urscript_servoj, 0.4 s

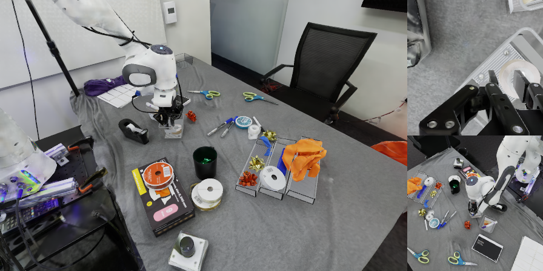R joints 7 27 -12 -130 28 152 52, 514 -39 53, -2 14 -99, 99 13 0, 27. Camera 258 -721 617, 40 63 -67, 82 -57 -5
servoj([0.1228, 0.4685, -0.2046, -2.2678, 0.4881, 2.6510, 0.9148])
rq_move(176)

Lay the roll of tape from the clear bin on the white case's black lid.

servoj([0.1162, 0.5130, -0.1971, -2.2304, 0.4983, 2.6640, 0.8977])
rq_move(177)
